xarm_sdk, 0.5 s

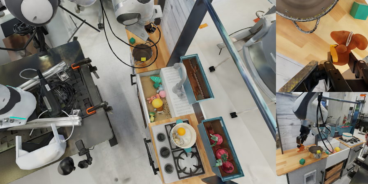R 727 263 106, 18 24 -95, -58 81 9, 31. Camera 450 -341 883, 11 30 -95, 93 -35 0
arm.set_servo_cartesian([726.8, 262.7, 106.5, 174.3, 16.9, -146.0])
arm.set_gripper_position(300)

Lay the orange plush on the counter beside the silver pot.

arm.set_servo_cartesian([751.5, 283.1, 53.1, 174.5, 17.8, -139.4])
arm.set_gripper_position(0)
